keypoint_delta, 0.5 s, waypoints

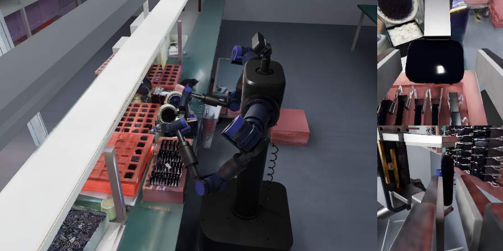R -49 1158 1708, -14 26 -96, 3 97 26, 10. L -54 1158 1672, 14 53 84, 99 0 -17, 57. Camera 1277, 0 56 83, 100 0 0

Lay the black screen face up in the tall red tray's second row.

R500500500501510502500491497 L500500502480499504521498498
